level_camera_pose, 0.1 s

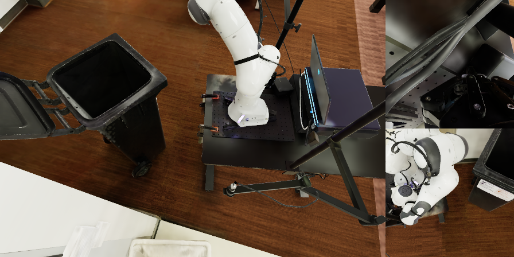R 486 1015 777, 54 84 -6, 64 -36 68, 0. Camera 1058, 1 90 44, 100 -1 0
R621754444554584494564464568000

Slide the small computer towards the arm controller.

R621754443553584493564465568000
